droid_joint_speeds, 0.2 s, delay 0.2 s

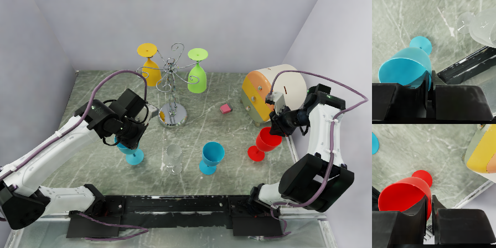R joints -27 82 75 -75 -30 -72, 253 -372 187, 35 39 -85, 74 -68 0, 5. L joints -41 73 73 -69 -1 -6, 184 149 200, 28 -22 -93, -57 -82 3, 4. Camera -124 -4 854, 52 -4 -86, -1 -100 4

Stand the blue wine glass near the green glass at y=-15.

[0.00, 0.00, 0.00, 0.00, 0.00, 0.00, 1.00, -0.37, -0.01, -0.10, 0.04, -0.09, -0.28, 1.00]
